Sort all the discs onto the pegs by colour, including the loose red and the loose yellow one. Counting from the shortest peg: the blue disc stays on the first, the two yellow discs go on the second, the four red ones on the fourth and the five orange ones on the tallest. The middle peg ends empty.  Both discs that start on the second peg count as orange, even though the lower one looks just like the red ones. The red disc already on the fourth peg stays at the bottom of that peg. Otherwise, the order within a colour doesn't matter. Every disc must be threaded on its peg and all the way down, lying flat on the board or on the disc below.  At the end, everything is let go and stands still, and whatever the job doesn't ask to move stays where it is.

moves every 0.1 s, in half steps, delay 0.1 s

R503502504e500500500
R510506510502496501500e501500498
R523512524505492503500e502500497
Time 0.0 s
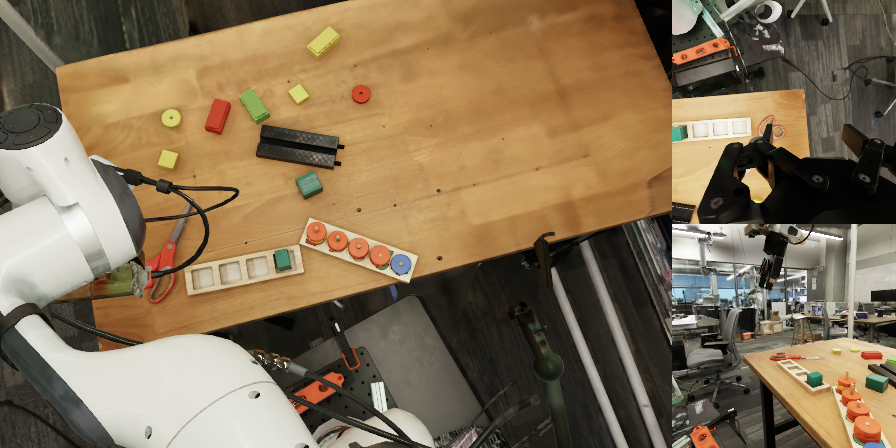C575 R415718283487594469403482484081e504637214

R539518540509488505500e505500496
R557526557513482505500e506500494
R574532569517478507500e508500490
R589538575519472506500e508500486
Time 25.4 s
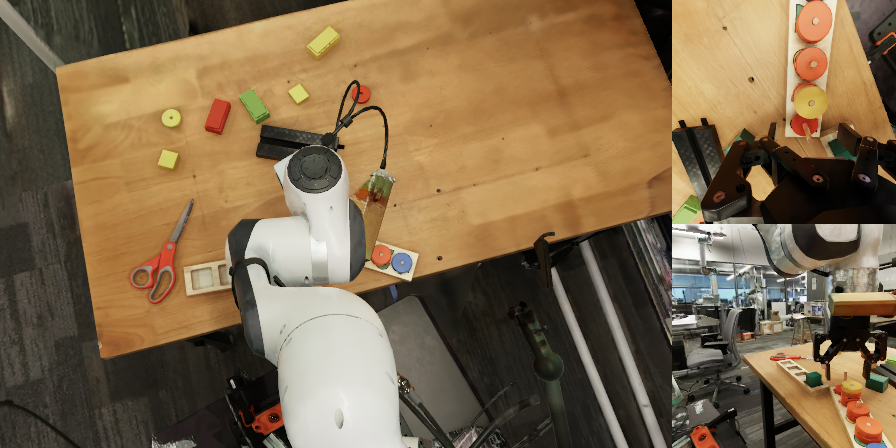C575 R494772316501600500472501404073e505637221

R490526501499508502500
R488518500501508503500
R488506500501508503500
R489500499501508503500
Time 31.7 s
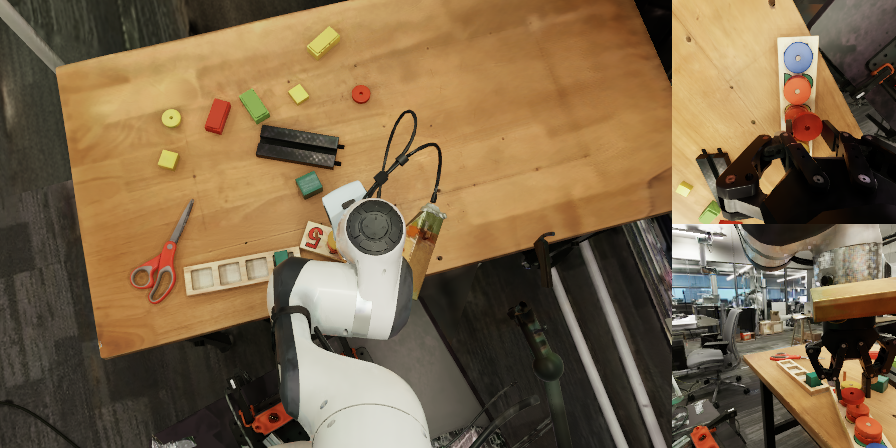C575 R511766306500599513468512406037e507639200

R498506512
R498504512
R498504512
R497504510
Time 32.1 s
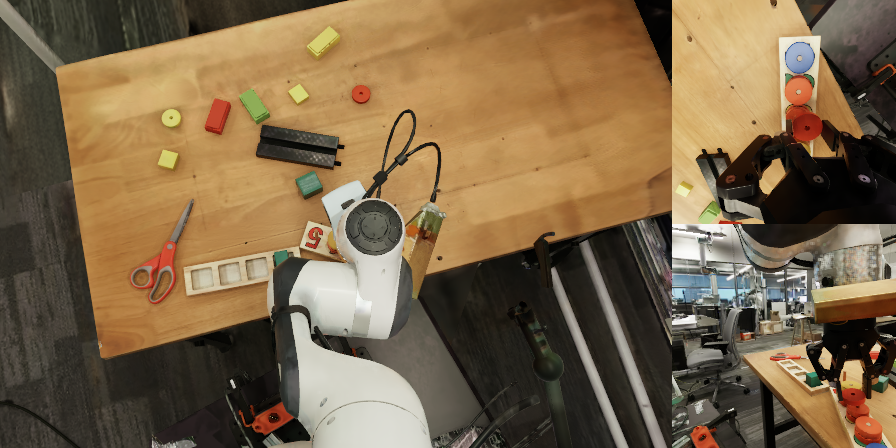C575 R512767307501599514469513406037e507638200

R496504507
R497502505
R498500503
R500498504
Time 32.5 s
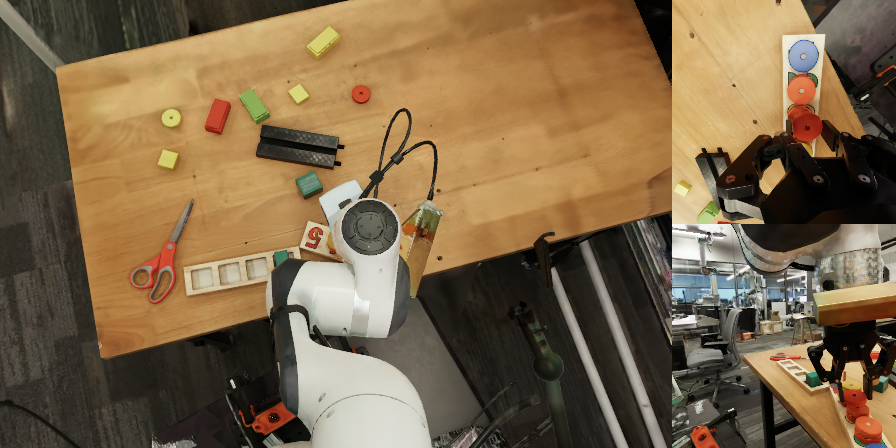C575 R511768308501599514470514406037e507638202

R501496503
R501496503
hold
hold
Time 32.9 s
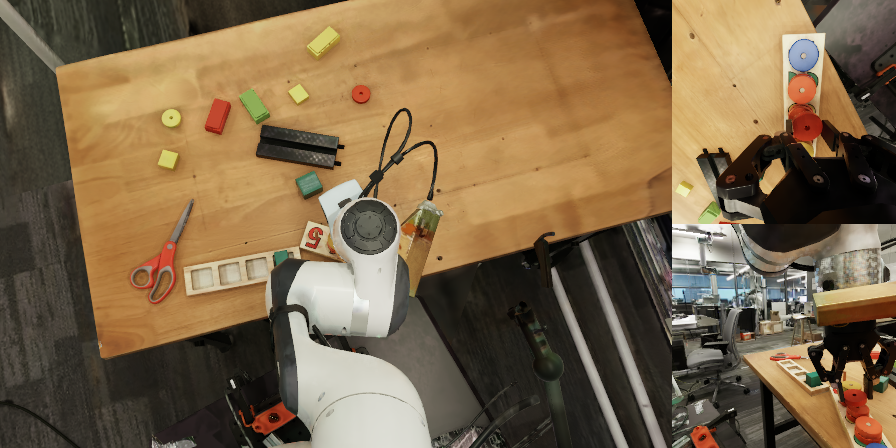C575 R511767308501599514469514406037e507638202

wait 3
R501504498
R502508497499498502490
R503510502
R502512508
R502510513
R502508513
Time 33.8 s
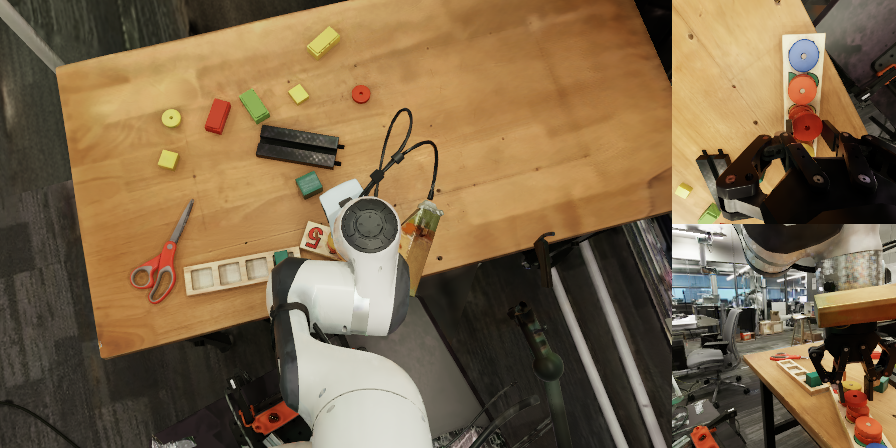C575 R511768308501599514469513406037e507638203

R501506510
R503504506
R503504504
R501504503
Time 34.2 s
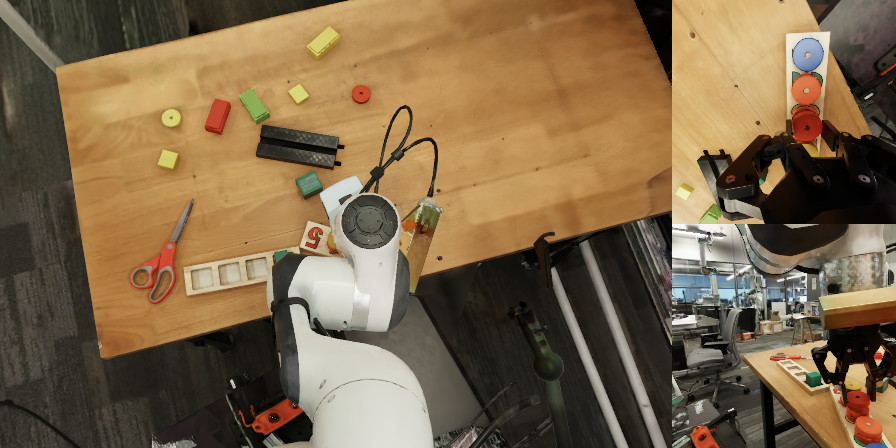C575 R511769309501599514468513406037e507638205

R500502500
R500502500497498501490
R499504497495498502490
R498506499488498500490
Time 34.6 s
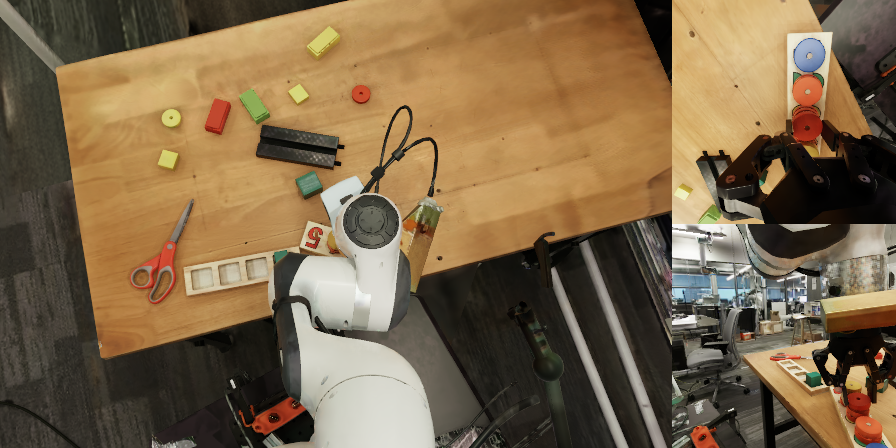C575 R512769310501599513470513406037e507637207

R498508499481500501490
R497510496478500502490
R497512496476500502490
R497510496480500503490
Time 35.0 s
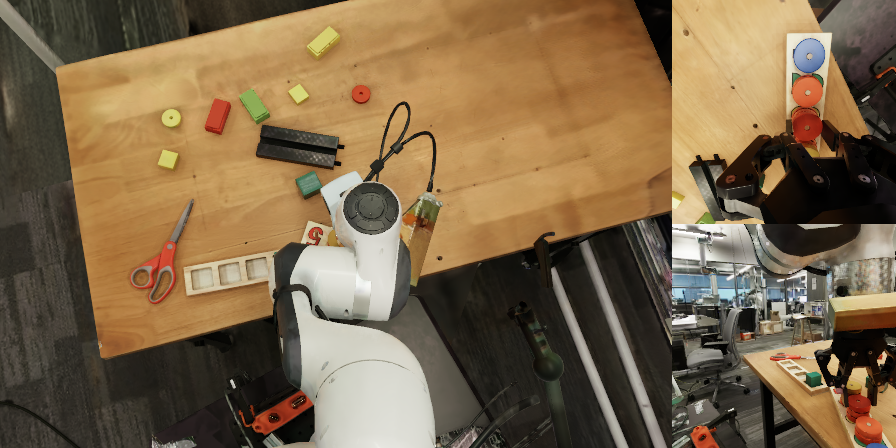C575 R512771309501600506470506405037e507637210

R497506498487502502490
R496506495492502502490
R495504493494502503490
R496504491494502503490
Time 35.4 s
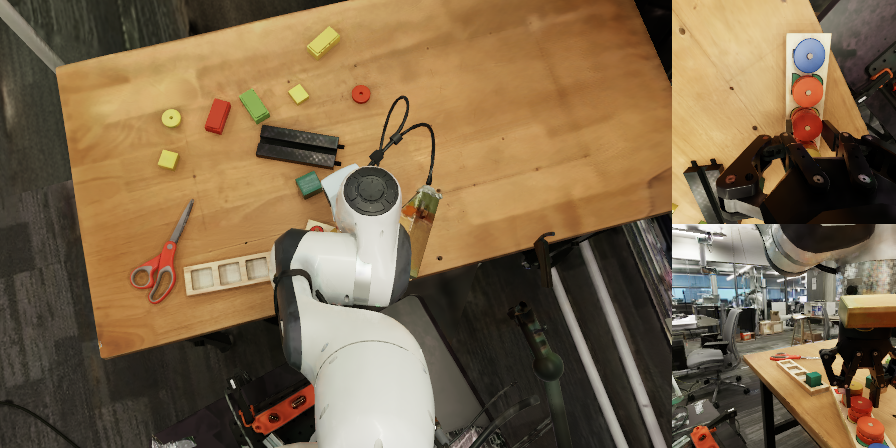C575 R512771310501600503471503404037e507637213

R496504491494502503490
R496504491
R496504491
R496504491
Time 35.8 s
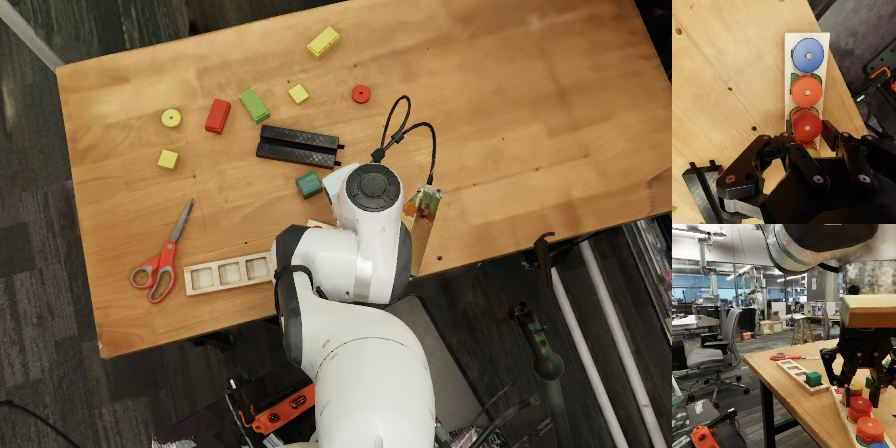C575 R512771310500600501470501405037e508637214

R497504494
R497504494
R497504494
R498502495498500499536
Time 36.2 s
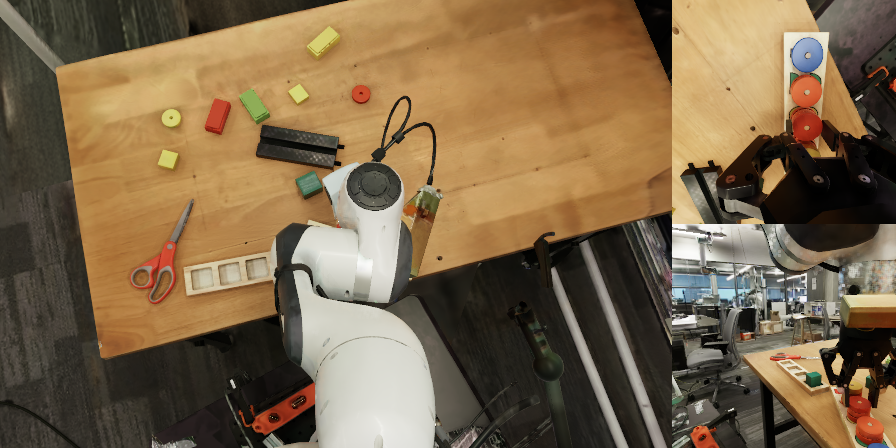C575 R512771310500600500470500405037e508637214

R498500495498500499536
R512490491500500500536
R528476495503500499527
R553478495505500498519
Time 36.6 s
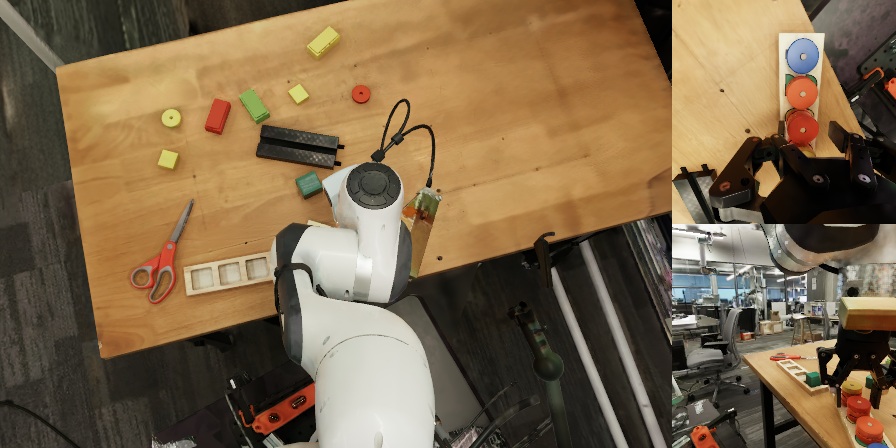C575 R512772308499600498470497405063e508637215

R572482494505500498510
R566492496506500497500
R551500499506500497500
R532506500506500494500
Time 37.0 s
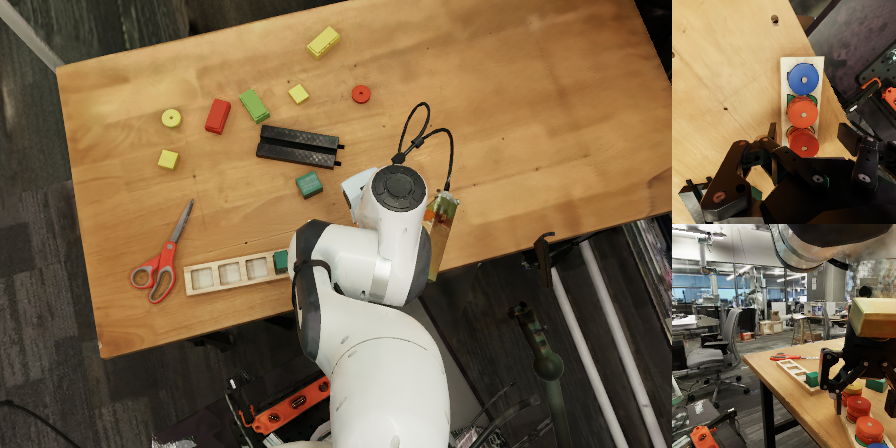C575 R518772307498600497469497405073e509637214

R521512500506498494500
R519508504507498492500
R518504508508498493500
R517498510508498493500
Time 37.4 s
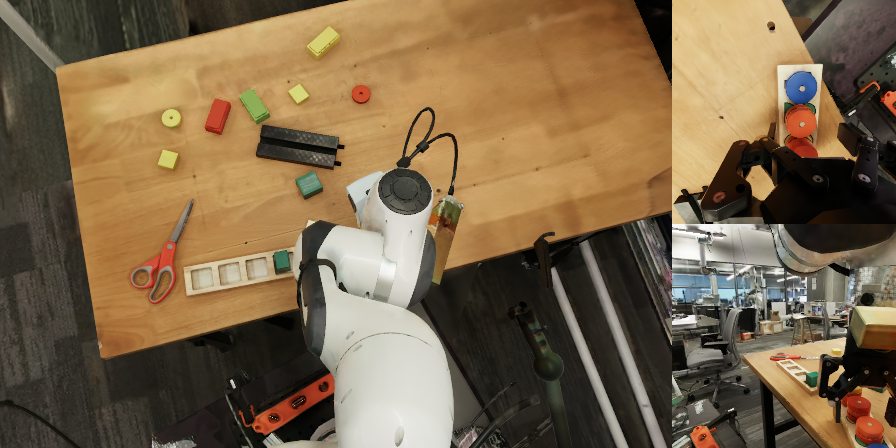C575 R519774305497600496469495405073e509637216

R517494510508498493500
R517492510510498494500
R517490510510498494500
R515492506507500495500
